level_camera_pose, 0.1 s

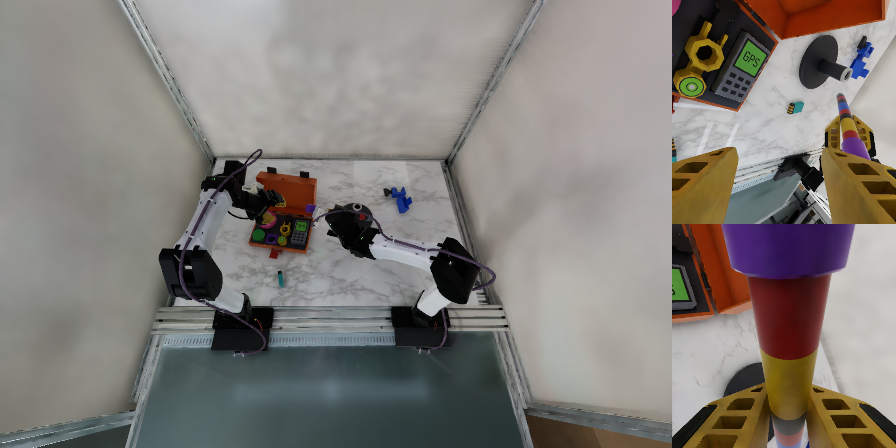R 14 791 503, -24 49 84, 37 -75 54, 21. L -180 757 482, 62 76 19, 64 -63 45, 55. Camera 969, 2 87 50, 100 -2 0
R503698376476549584537425554021 L455689370562576519564437545055

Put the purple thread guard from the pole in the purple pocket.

R503698376476549584537425554000 L470678370581554521538424552055
